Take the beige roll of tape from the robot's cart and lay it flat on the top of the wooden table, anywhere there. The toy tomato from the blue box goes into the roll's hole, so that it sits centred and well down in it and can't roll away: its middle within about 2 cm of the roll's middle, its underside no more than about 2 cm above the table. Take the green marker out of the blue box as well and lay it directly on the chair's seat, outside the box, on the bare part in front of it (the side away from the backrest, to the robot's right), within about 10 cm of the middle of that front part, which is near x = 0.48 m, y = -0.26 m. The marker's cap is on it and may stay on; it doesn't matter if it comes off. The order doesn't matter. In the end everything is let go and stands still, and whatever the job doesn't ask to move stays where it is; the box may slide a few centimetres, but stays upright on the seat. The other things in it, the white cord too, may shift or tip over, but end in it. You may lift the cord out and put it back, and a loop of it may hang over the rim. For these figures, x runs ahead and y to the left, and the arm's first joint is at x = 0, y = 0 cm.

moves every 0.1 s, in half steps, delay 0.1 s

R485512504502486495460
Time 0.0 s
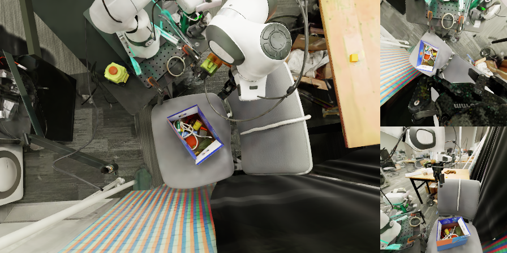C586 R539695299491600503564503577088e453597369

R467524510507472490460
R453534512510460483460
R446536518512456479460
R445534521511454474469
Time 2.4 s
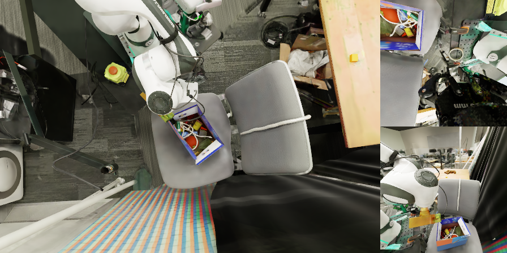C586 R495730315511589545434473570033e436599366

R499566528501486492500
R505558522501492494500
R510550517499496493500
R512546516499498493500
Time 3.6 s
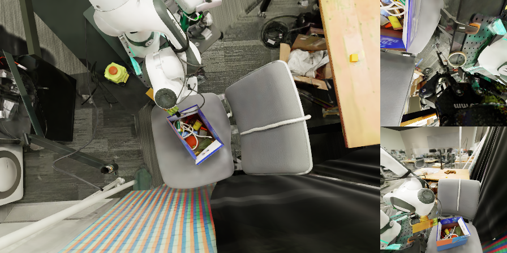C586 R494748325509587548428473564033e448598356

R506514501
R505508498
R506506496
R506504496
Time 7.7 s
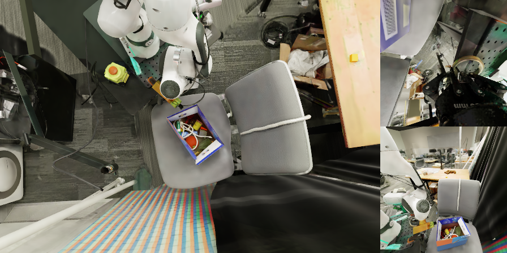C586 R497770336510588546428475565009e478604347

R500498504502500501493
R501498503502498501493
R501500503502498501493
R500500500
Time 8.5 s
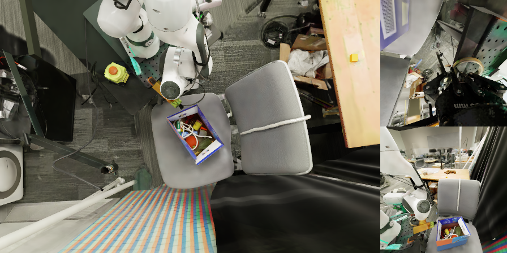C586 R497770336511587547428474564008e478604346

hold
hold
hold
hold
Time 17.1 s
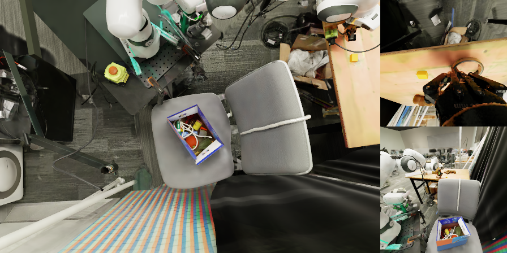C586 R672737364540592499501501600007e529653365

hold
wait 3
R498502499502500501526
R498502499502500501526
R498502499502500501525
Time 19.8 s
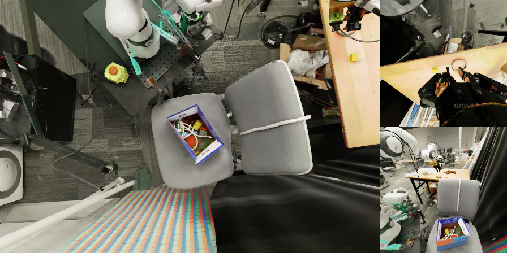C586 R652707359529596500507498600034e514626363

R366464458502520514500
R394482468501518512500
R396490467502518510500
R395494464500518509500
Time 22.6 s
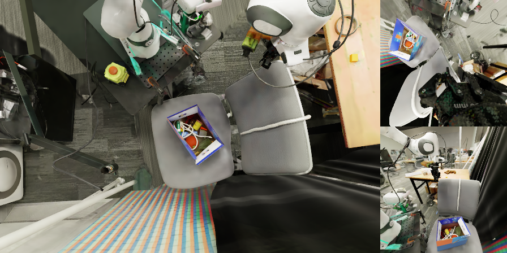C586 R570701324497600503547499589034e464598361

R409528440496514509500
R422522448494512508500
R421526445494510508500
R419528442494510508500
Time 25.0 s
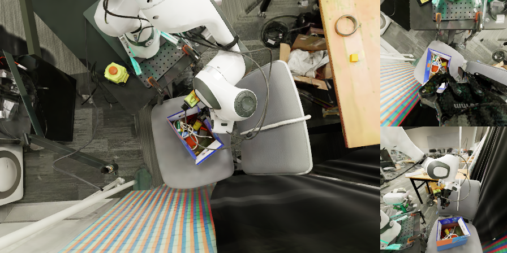C586 R520730285476596514572508569034e467601350

R443580451493510510500
R451568457494508508500
R451572458494508508500
R452576459496510509500
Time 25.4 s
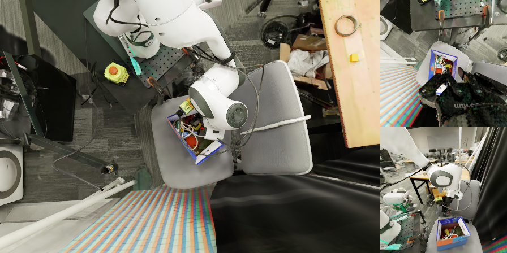C586 R513739280473595515575511565034e473603345

R452580459496510509500
R460570462496510509500
R466566463495508506500
R473556466495508506500
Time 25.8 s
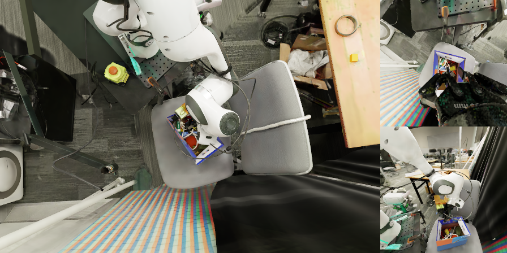C586 R507749277470594517577514563034e478606340

R476550470496508505500
R479544473496508505500
R481538474495508502500
R485532476495508502500
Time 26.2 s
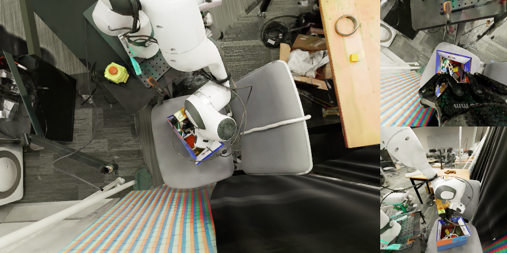C586 R504755275467593518577516561034e482609336

R486528478496508500500
R487526479496508500500
R487526481496506500500
R485526480495506502500
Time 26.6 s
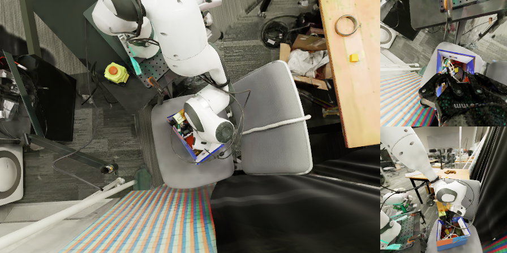C586 R503759273467592519579517559034e485612334

R488522482496506500500
R490516483496504500500
R493512486496504500500
R493508486494504499500
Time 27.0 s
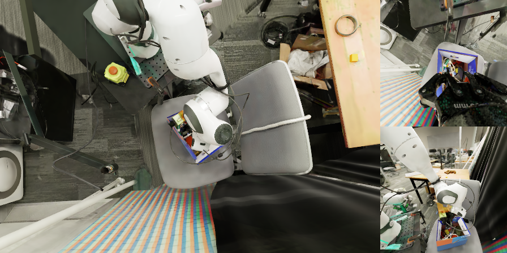C586 R502761273466592519579517559034e486613333

R494508489494504499500
R494508489494504499500
R492506492
R494506495
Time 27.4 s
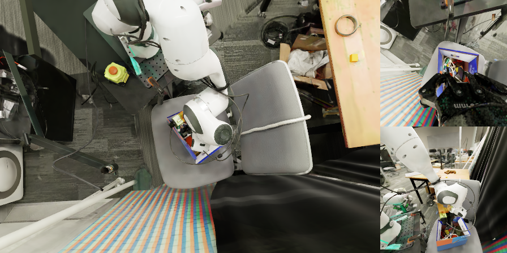C586 R502761271466592518579517558034e486613332

R494504499
R497502501
R498500504
R498498504
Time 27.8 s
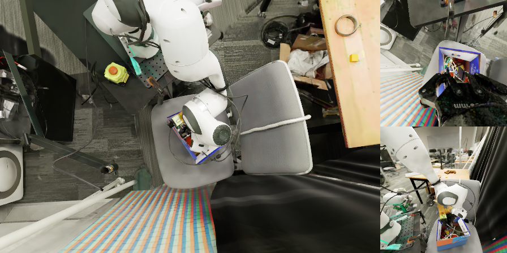C586 R501762271467593517580518557034e486613332

R498498504
R499496502
R499496502
R499496502
R499496502
R500496500
R498526505500500500514
R498556510502500501514
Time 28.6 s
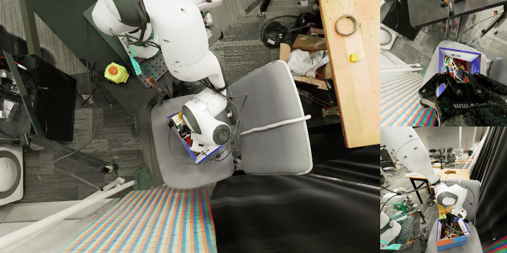C586 R501762271466593517580519557035e487614332

R496580514502502501512
R495600515
R496612514504504500500
R498612514505506498500
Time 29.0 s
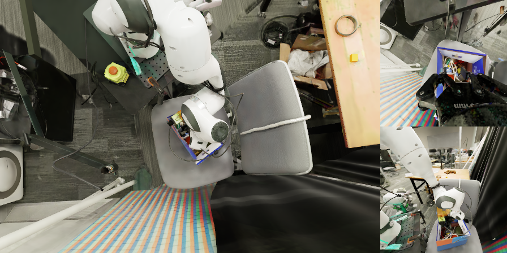C586 R499771273466592516579520557048e490617329

R497612512507508499500
R500612511506508501500
R503594503506506501500
R505592504506506501500
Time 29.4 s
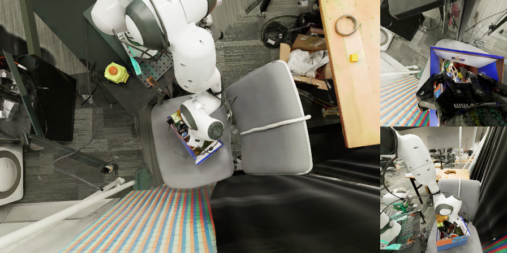C586 R497785276465592518580520557048e495625324

R505586504506506501500
R505570502506506501500
R500564504506504505500
R498558504506500507500
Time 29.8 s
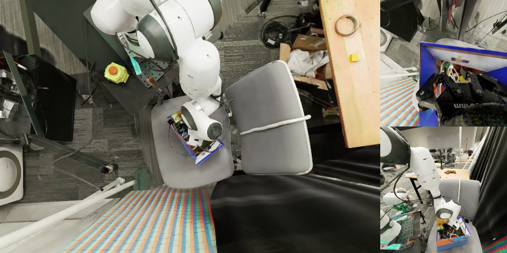C586 R496793278463591520580520557048e499632320

R500552504507500510500
R498546505508498512500
R495538506509496515500
R492532508509494515500
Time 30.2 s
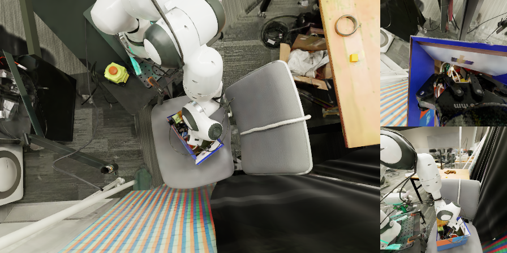C586 R495800279460589521578522558048e502637318

R491526505509494515500
R487522505510494517500
R482522505512492518500
R480522506512492518500
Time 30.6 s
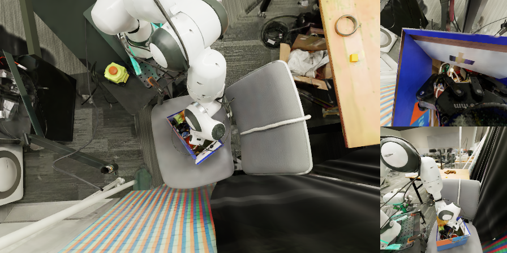C586 R495802280455587522576524561048e505641317

R481520504509494515500
R485516504508496512500
R488510503506498511500
R488508501505498509500
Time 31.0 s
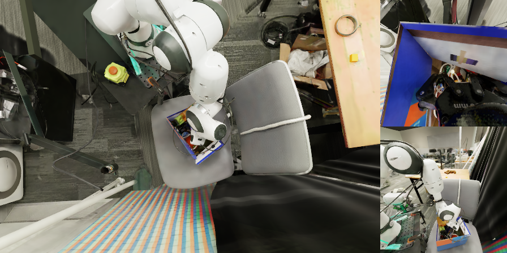C586 R493804280452585523573525563048e506644317

R491506500505498509500
R491506500505500509500
R491506500504500506500
R494506499
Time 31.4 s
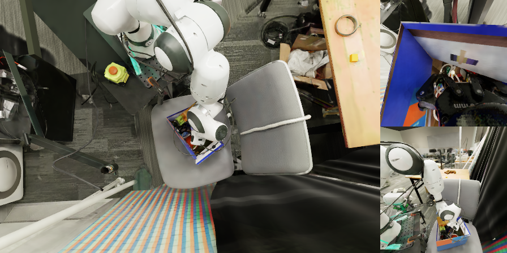C586 R493804281450583524572526564048e507645317

R496504498
hold
R503498497
R505496498
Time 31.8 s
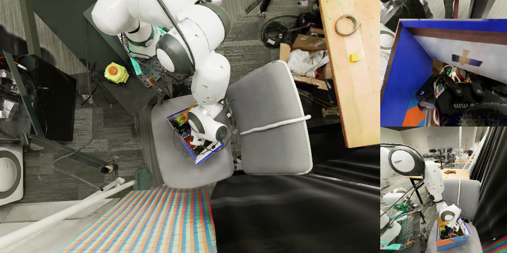C586 R492805281448582524572527564048e508646317

R504496500
R504498502
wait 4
R498502505505498502500
R493506510508494506500
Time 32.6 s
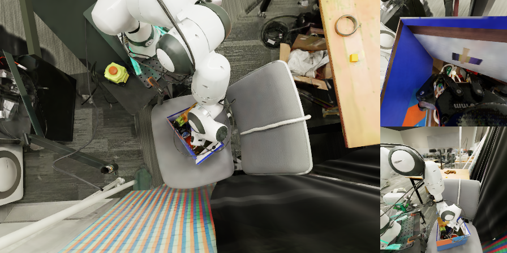C586 R492805280448582524572527564048e508646317

R491512511511492509500
R489518510513490510500
R490520509511490509500
R488522508511490509500
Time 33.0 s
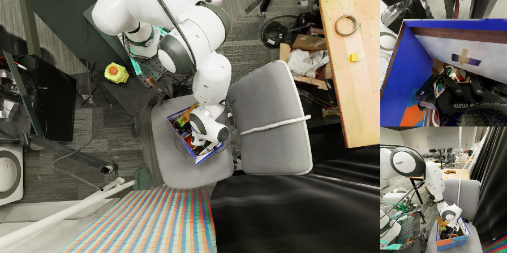C586 R491805282445579527570526566048e508648317

R486524507512490508500
R487524505512490508500
R488524503510490507500
R493520501508492506500
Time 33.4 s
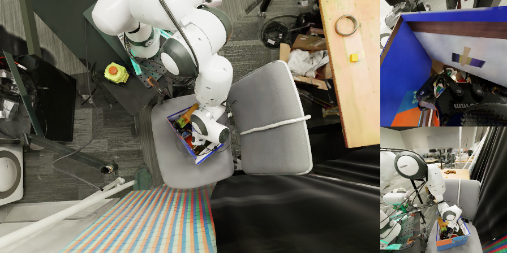C586 R489807283441576529567526569048e510651316

R496518498505494502500
R499514497504496502500
R499512497
R498510499
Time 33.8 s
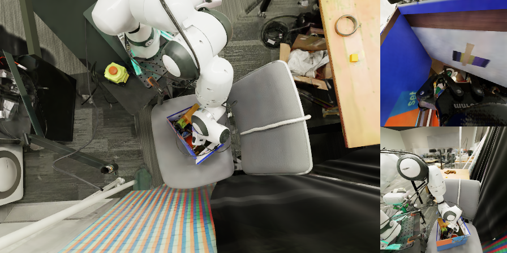C586 R489808283440574530566525571048e510653316

R498510499
R498510499
R498508499
R498504499
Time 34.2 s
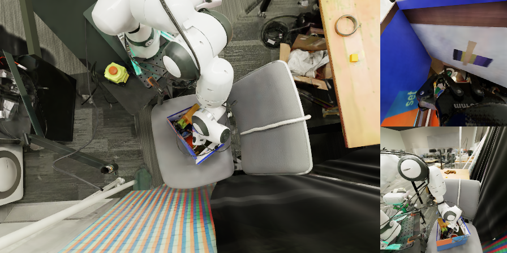C586 R489809283439574529565525572048e510654316

hold
hold
hold
hold
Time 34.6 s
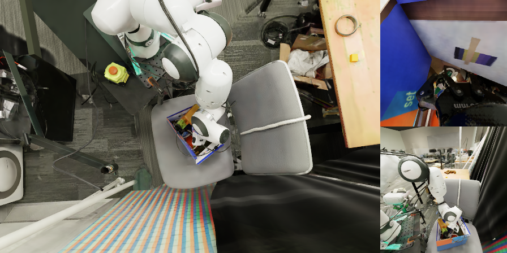C586 R488809283439574530565525572048e510654315

hold
R500500500499502502500
R500502500500504504500
hold
R500504500
R500506500
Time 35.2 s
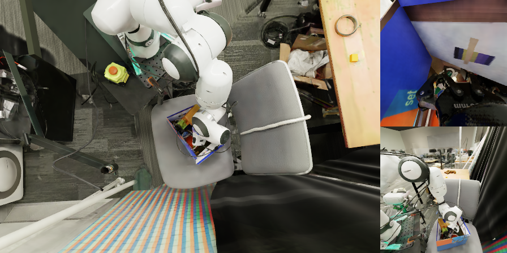C586 R488809283439573530565525572048e510654315

R500506500
R500506500
R500506500
R499506502
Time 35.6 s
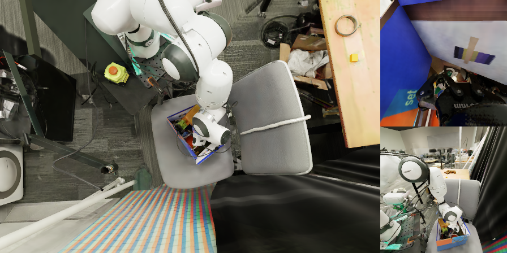C586 R489809283438573530565525572048e510655315

R497506501
R497504501
R497504501
R497504503
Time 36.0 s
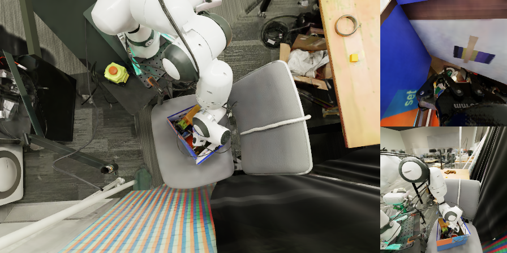C586 R489809283438573530566526571048e510655315

R497504503
R497504503
R498504504501502498500
R500504504504502495500
R500502504
hold
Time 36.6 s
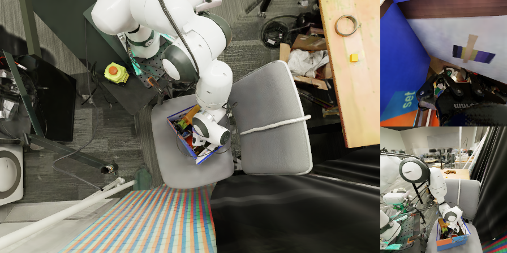C586 R489810283439573531567526570048e510655314

hold
hold
hold
hold
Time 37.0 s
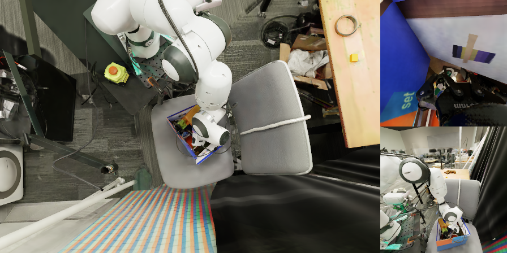C586 R489810284439573532567525570048e510655314

R503498499
R504498500
R504498500
R504498500
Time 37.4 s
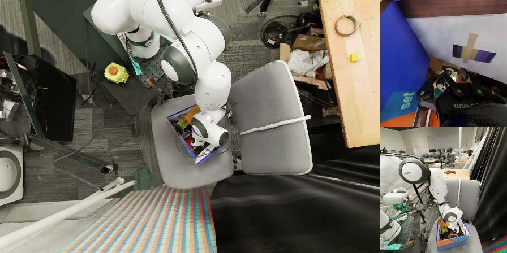C586 R488810284440573533567524570048e509656314

R504496500
R504496500
R504496500
R503496499498500499460
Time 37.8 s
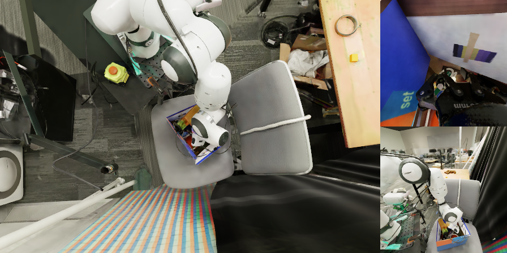C586 R488810284440573533567523571048e509656314

R503496499498500499460
R503496499498500499460
R503496499498500499466
R503498499498500499476
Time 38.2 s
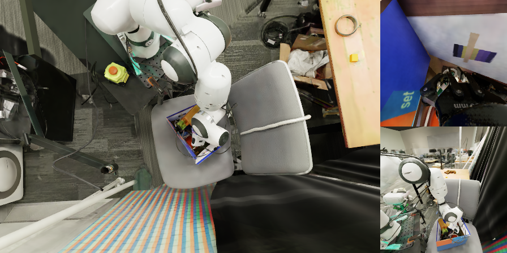C586 R489810284440573533567523571020e509655314

R502498501498500499485
R499500502500500500486
R499500502500500500486
R499500502500500500487
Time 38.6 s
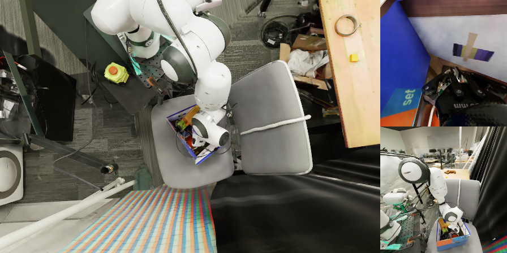C586 R489810283440573533567523571014e509655314

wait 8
R499500502500500500534
R499500502500500500534
R499500502500500500533
R501498498500500500524
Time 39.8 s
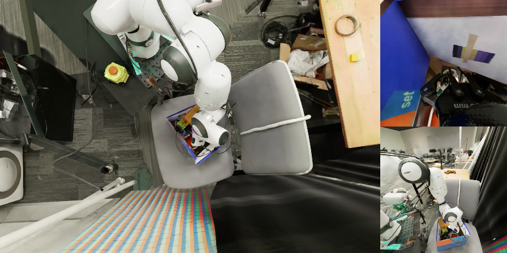C586 R489810284440573533567523571028e509655314

R502498496499500502514
R502498496499500502505
R502498496
R502498496
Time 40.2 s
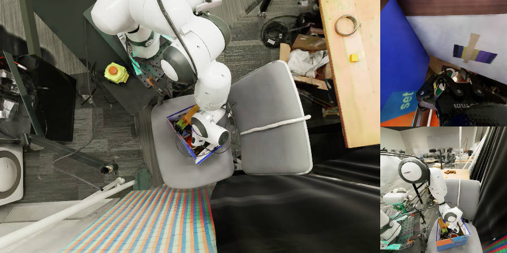C586 R489810284441574532567523571048e509655314

R502498496
R502498496
R501498498
hold
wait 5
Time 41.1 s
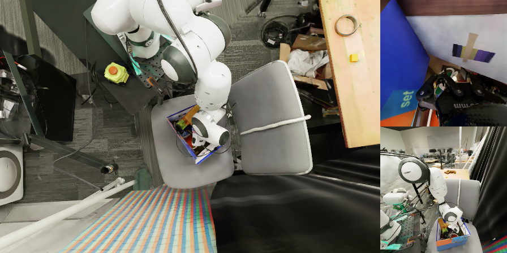C586 R489810284440574532567523571048e509655314

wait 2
R503494497497500497500
R506486496492500492500
R511480494490502489500
R514474493486502483500
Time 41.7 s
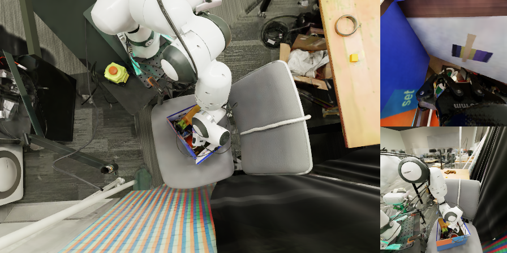C586 R490810283441574532567524570048e509654314

R516468494486502478500
R515466496485504476500
R522462495488506473500
R528460491491508470500
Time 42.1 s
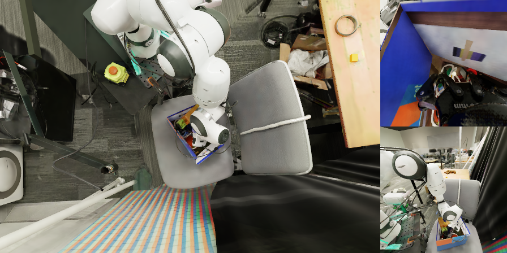C586 R493806281447580527569523568048e507649315

R530466487499506473500
R528474486503504477500
R525482487504502480500
R518492495505502483500
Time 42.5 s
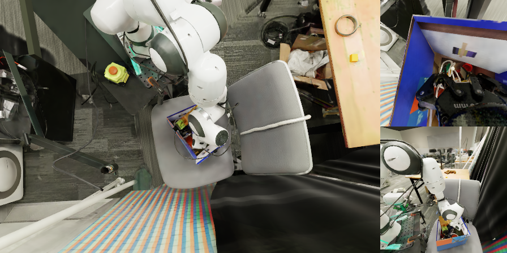C586 R496801278454585526573519565048e504643315

R518498495508500486500
R518500493511498490500
R519500491512498492500
R521502487512498492500
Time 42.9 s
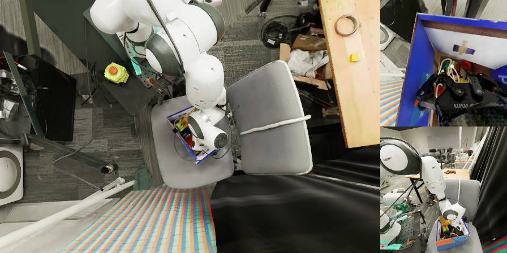C586 R498800276457586528574516565048e502642314

R521506487512498492500
R517510490512498492500
R511514494510498493500
R508516497507498494500
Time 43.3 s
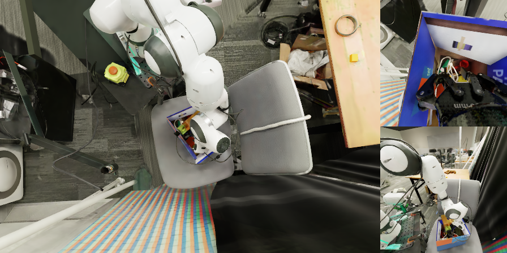C586 R500799275457585531574513566048e501642313

R507516499507500494500
R506514501507500494500
R506514501505500494500
R504512500505500494500
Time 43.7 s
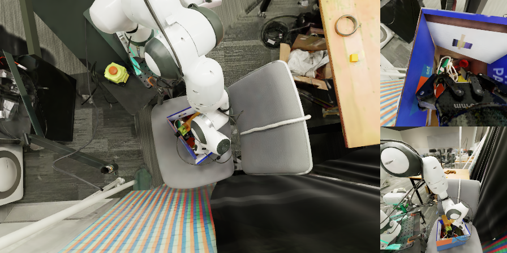C586 R500800275457585532574512566048e501643312

R503508499
R501504498
hold
hold
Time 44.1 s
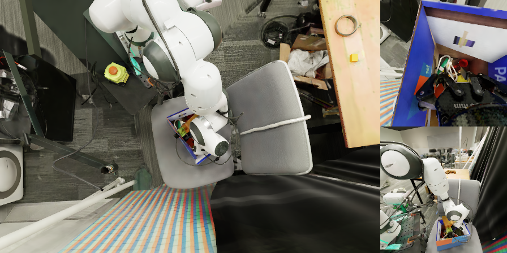C586 R501801274459585534574509566048e500644311

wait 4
R490502513497498503500
R479508523496498505500
R471512531494498508500
R466516533491498509500
R464518528492498514500
